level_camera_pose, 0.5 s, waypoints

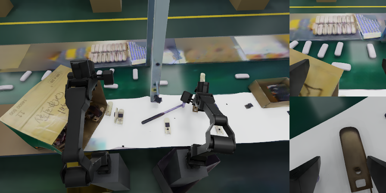R 306 829 506, 13 84 53, 91 11 -40, 55. L -235 558 495, -6 51 86, 100 1 7, 86. Camera 894, 0 84 55, 100 0 0
R577707376513584553591511460055 L441640374494551586600501507086

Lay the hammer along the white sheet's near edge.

R568701379505596528567517428056 L441639374
